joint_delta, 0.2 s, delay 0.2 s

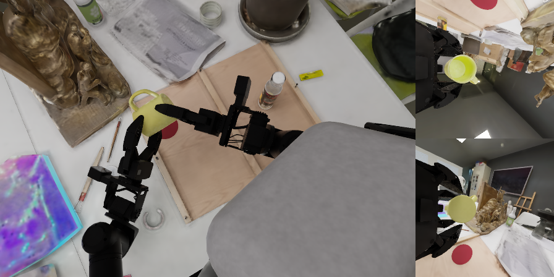R joints -10 -37 52 -121 -100 -11 -18, 435 56 232, 71 66 -24, 0 -34 -94, 92. L joints 9 28 -11 -90 119 38 -27, 434 93 218, 71 -67 24, 0 34 94, 78. Camera 155 62 898, 23 -11 -97, -45 -89 0

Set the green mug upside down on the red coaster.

R500500500500500500500499 L507492498484496490509472
